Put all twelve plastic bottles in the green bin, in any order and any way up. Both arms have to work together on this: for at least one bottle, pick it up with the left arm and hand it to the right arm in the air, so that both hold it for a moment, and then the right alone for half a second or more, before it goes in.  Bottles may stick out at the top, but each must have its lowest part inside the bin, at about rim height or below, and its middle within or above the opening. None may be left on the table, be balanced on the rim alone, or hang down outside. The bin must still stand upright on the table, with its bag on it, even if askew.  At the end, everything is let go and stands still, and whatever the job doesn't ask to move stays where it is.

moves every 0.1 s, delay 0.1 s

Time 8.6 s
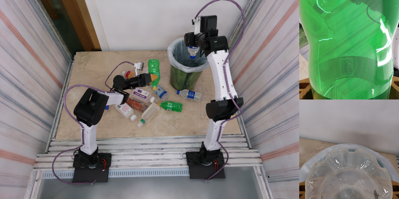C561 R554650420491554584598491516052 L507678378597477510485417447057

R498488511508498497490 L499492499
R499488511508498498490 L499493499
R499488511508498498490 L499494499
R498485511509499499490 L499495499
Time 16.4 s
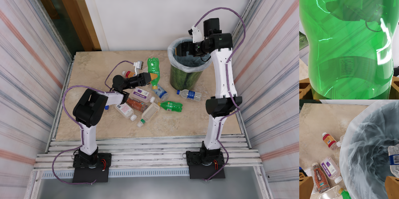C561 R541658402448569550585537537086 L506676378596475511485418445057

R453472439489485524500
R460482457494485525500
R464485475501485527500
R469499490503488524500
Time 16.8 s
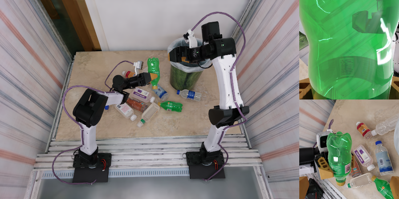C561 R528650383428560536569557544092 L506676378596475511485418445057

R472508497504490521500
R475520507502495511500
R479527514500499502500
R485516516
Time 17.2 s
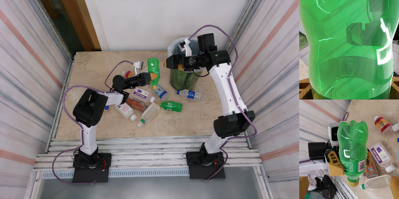C561 R521657379418550528557568546092 L506676378596475511485418445057

R492511515
R498511515
R499512514
R499512513
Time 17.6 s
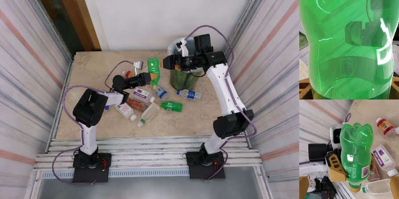C561 R519657380418549529557567548092 L506676378596475511485418445057

R499513512
R499512511
R499511509
R499507506
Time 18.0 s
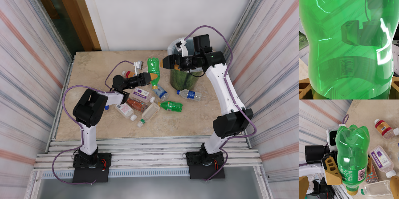C561 R519659382418549530558567547092 L506676378596475511485418445057

R500503502
hold
hold
hold
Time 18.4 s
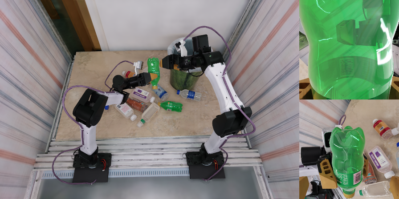C561 R519661383419550530558567547092 L506676378596475511485418445057

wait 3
R491507510502502500500
R483514521504505499500
R470524525503505499500
R462529527502504499500
R465527523501503499500
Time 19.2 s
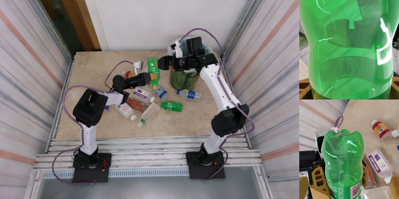C561 R512666386420551531559566546092 L506676378596475511485418445057

R470521518500502500500
R477514512500501500500
R479512507
R486508505501500500460
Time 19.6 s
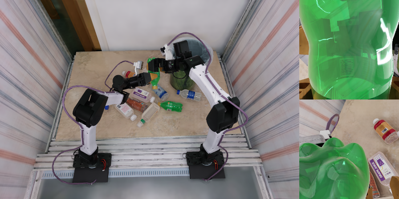C561 R503674390420552530560566545092 L506676378596475511485418446057

R492505505501501500460
R498502507501501500460
R502505508500502499460 L500496499
R502505508500502498460 L500496499
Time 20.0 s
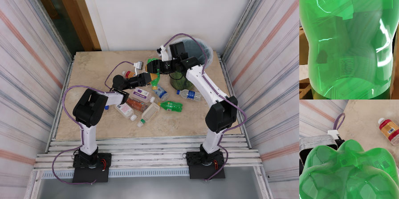C561 R499675389419551529558566547056 L506677378596476511486416447057

R502505508500503498460 L500496499
R502504508500502498460 L500496499
R501504506 L500496499
R502504506 L500496499
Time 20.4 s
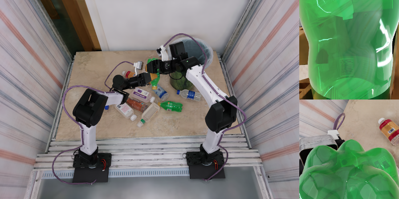C561 R498675389419551528558567547056 L506677379596476512486416448057

R503503505 L501495498
R503503504 L502495497
R503503504 L501495495503501499530
R503503504 L501495494503502499530
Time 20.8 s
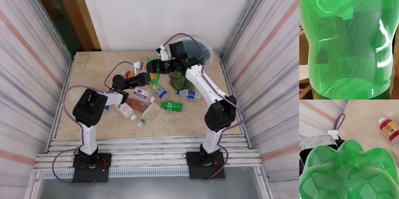C561 R498675389419551528558567547056 L506677379596476512486416448059

R518489500502503494490 L487506492499502501531
R531468491503501492490 L472520493493502504506
R548450501513504483490 L456540498480498512500
R556438508521505477490 L446554508467492518500
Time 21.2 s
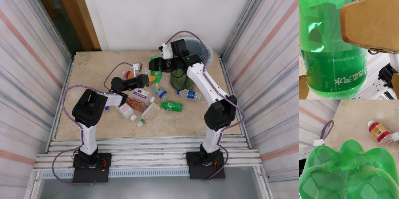C561 R505672393425556536567560544056 L503679376597476511485416447091

R557435512529505471490 L444556512462484522500
R559441514531507467490 L448558509461479525500
R564453523530510465490 L452559503462478526500
R567459533529512465490 L450561500461477526500
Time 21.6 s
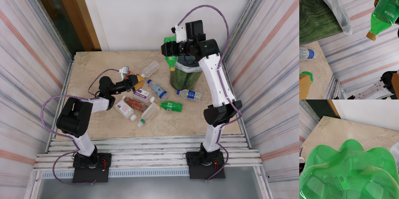C561 R523648403447556563583523550056 L486685376596496528506405468091

R566473546527514468490 L448559499460477526500
R563484555525515471490 L447557496460477526500
R553519551512513475490 L445552490459477527500
R543544548503511478490 L443542486460477527500
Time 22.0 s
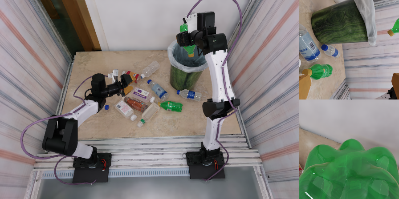C561 R545643418478551583592483534056 L473691376585524546529404496091

R519537526499504488490 L437539479458476528500
R499516508500498497490 L433542471455474529500
R489489497505495503490 L430551465449472529500
R486474495508494505490 L428556461445471529500
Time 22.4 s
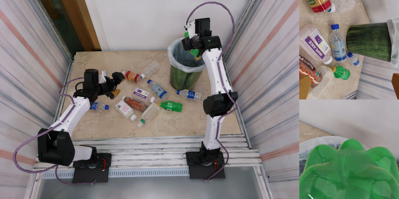C561 R554660427494559580592471528056 L457692375563556554546417531091

R487473493508494504490 L428551459445469527500
R487472492507494504490 L428546458445467526500
R487473492507494504490 L429541455447466525500
R487473491507494504490 L430534454449465525500
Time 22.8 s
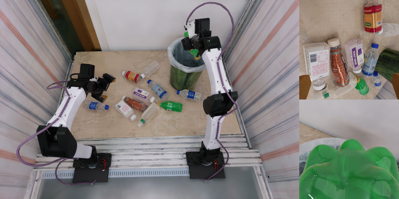C561 R554661428494559581592471528056 L440698372532585541548448570091

R489474492507495504490 L433531457452465523500
R491476492506496504490 L436529459454465522500
R493482493504497503490 L447533464461469517500
R494492497502498502490 L456536469467474514500
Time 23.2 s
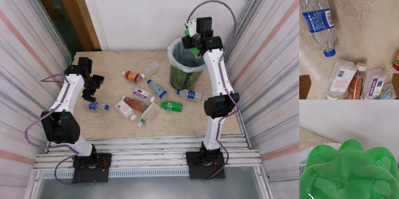C561 R553655426491554584592471528056 L423703371504598519529481594091

R495501499 L478539474477484506500
R496505501 L495539481485492499500
R498506501 L501530481488496498500
R500505501 L500524480488496498500
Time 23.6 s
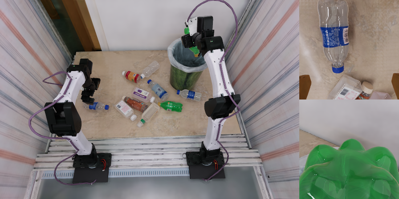C561 R552653426489552585591472529056 L418711371497600508517492598091

R501505501 L500516480488496498500
R501505501 L499515477487496498500
R501504501 L499516475486496498500
R501503501 L499516473485497498500
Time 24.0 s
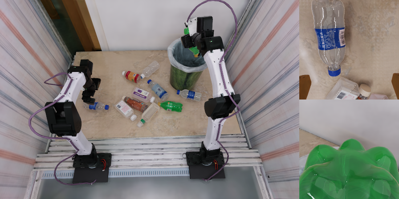C561 R552653426489553584591472529056 L418712373497599511516490598091

R501502501 L500514475486497498500
R501502501 L500511477487498498500
R501502501 L500506480490498499500
R501502501 L499502484492499499500
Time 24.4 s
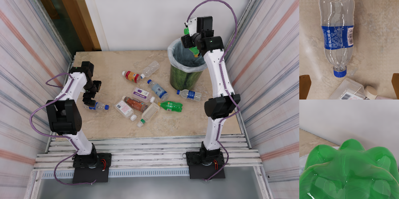C561 R552653426489553584591472529056 L418716370498600504515497599091

R501502501 L499500489495499499500
R501502501 L499500493497500500500
R501502501 L499500497
R501502501
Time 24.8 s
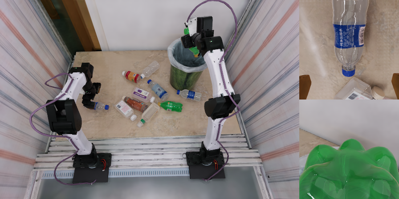C561 R552653426489553584591472529056 L418716367499600498513502599091

R500502501
R501502501
R501502501
R504520499492505504490
R508538498484511509490
R512558500478517513490
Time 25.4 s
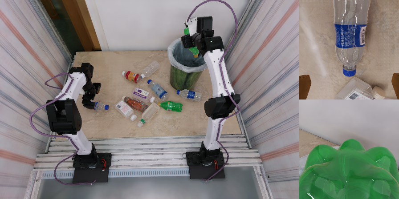C561 R552654426489554584593475528056 L418716366499600498513503599091

R514572501474522515490
R514587497470524516490
R515594494468526515490
R509598489468524517490
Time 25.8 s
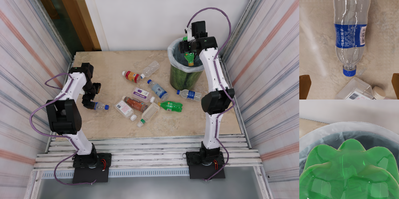C561 R553675428493571570599495515056 L418716366499600497513503599091

R502603486469521518490
R496593494478517519490
R491581507487514519490
R490561513495511516490
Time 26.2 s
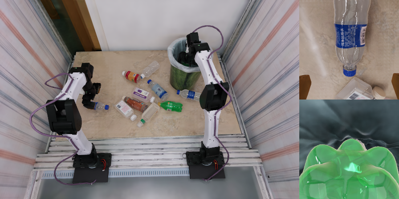C561 R554704425494587549599511493056 L418716366499600497513503599091

R492548510497508513490
R495538503497505509490
R498532499496504506490
R499525497496502504521
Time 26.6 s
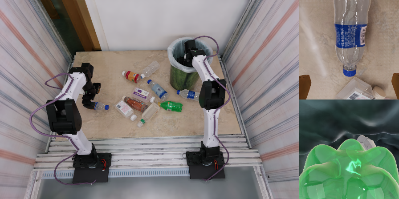C561 R553717428489587547597521484056 L418716366499600497513503599091

R500520496495501503521
R500517495495500502518
R500517495495500502500
R501515495496499501500
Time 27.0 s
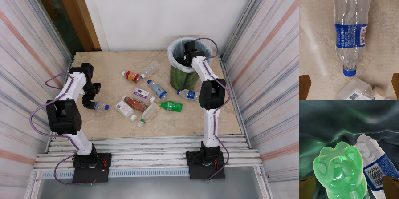C561 R552719428488587547596523483075 L418716366499600497513503599091

R501514495496499501500
R504510495497499498500
R507504496498499495500
R506501496499499495500
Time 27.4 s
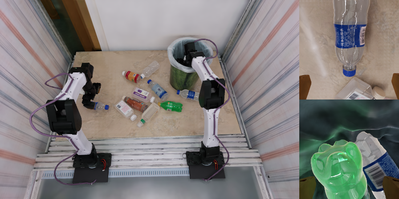C561 R552721428487588546596523482075 L418716366499600498514502599091

R505500497499499495500
R505500497499498495500
R505500497499499496500
R505500497499499496500
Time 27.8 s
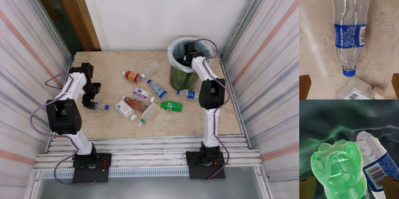C561 R552721427487588546596523483075 L418716366499600498514502599091

R505500497499499496500
R505500497499499496500
R504500497499500497500
R503500497
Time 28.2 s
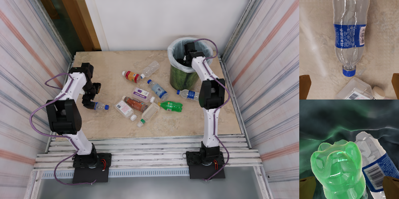C561 R553721427488588546596521484075 L418716366499600498514502599091

R501499497
R500499498
R500499499
R499498499
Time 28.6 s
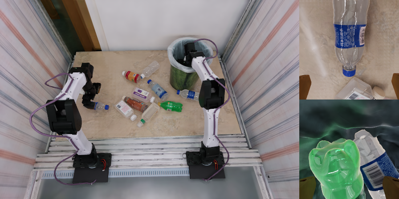C561 R554722427490589545597519483075 L418716366499600498514502599091

R499498499
R499498500
R499498500
R499498500
R499498500
R500498500
hold
R504479492499497496500
R509460484497494492500
R511429483502491491500
R511404486508489492500
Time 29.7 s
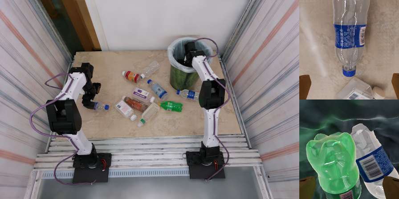C561 R555718425492591541598515485075 L418716366498600498514502599091

R502394482512484497500
R495390478515480501500
R486398463514476501500
R477409451512473500500
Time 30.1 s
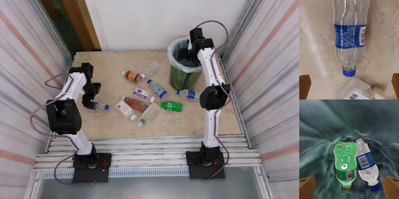C561 R555689423490585552599512501075 L418716366498600498514502599091

R473432436506472496500
R471448428503471493500
R473459422503471485517
R480466421505472479517
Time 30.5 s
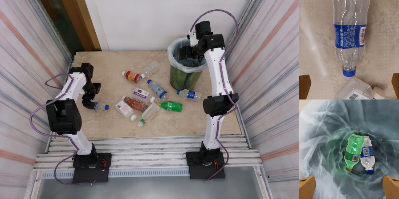C561 R550669405482583553597505525079 L418716366498600498514502599091

R483478423507469475510
R484489424508467472500
R479509436509464474500
R474524450509461476500
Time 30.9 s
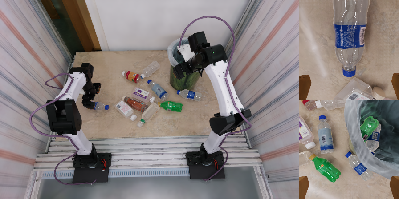C561 R541665378484586549581484556092 L418716366498600498514502599091

R472544467506459482500
R470555480503458487500
R475570494497460491500
R476579502493461494500
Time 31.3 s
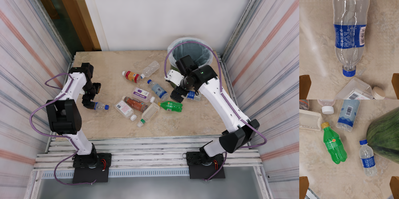C561 R535684362486592536547474584092 L418716366498600498514502599091

R482578509493468497500
R485578512493474499500
R491557511495486501500
R492535507498495502500
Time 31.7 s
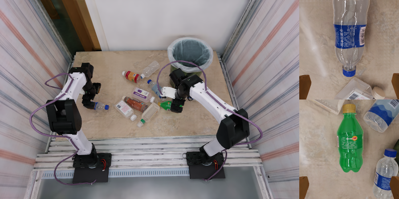C561 R534711360488598519519484597092 L418716366498600498514502599091

R490513507501499504500
R491505506501499505500
R492503504500500504500
R493504502499499504500
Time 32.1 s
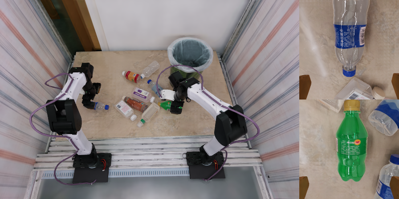C561 R533716361488598518517484597092 L418716366498600498514502599091

R493504501499499503500
R493504501499499503500
R494504500499499503500
R496503500
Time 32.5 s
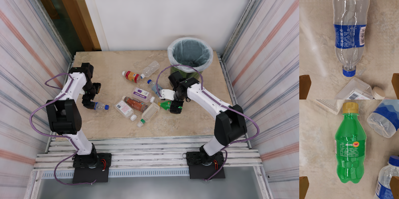C561 R533716362487597519517483597092 L418716366498600498514502599091

R497502499
hold
hold
hold
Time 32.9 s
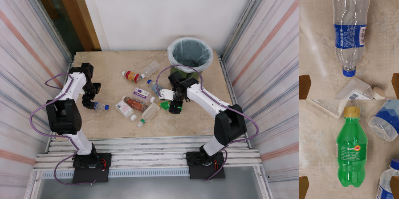C561 R532717362485597518516484597092 L418716366498600498514502599091

hold
R497513510502500501500 L499516507503503500500
R493527520504499502500 L497532514506507500500
R492543522504499502500 L496548514505507500500
R492549523504499502500 L495554514505506500500
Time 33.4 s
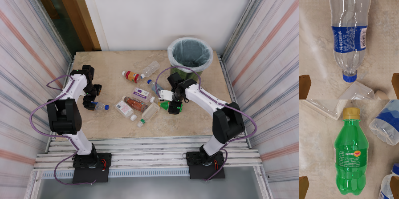C561 R531723363485597518516485598092 L418722366498600499517502599091

R493540519504500502500 L494550512504503500500
R492531517504500502500 L494543509503501500500
R494523511503500502500 L495532506501500500500
R497522506501500500500 L496528503499500500500
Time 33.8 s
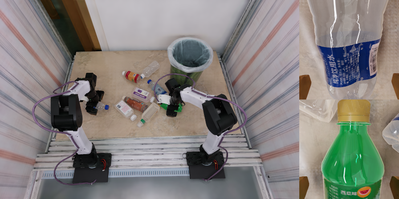C561 R530738366485597517515486598092 L417737366498600499520502598091

R498514503500500500460 L496520501499500500460
R499507503501500500460 L497513500499499500460
R499500504502500500460 L497507501500499500460
R500500503501500500460 L497505502500499500460
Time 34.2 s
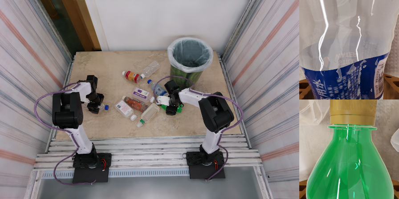C561 R529743366485598516515486598058 L417741366498600498521502598056

R500499502501500500460 L497505502500499500460
R500499502501500500460 L497505502500499500460
L497505502500499500460
R504476496499501498490 L500480499499500498490
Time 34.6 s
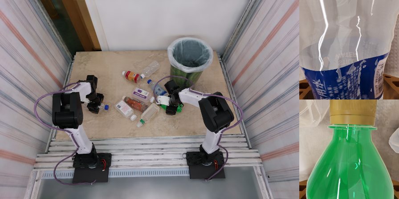C561 R529743367484597517516486598058 L417741366498600498521502598055

R508452491498502496490 L503455496498502497490
R512425491504506494490 L522438502506510490490
R516403492512510492490 L543427508514517484490
R519394489519513494490 L562435512526527479490
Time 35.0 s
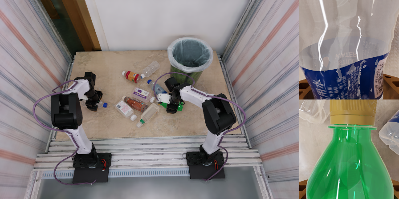C561 R530732367486597518517484597058 L417734368500600501523499597055

R522396485521515495490 L574447517534535476490
R525399485521516498490 L580452516539538475490
R525400488520517500490 L580450515541539475490
R524403500518517502490 L580439518544538475490
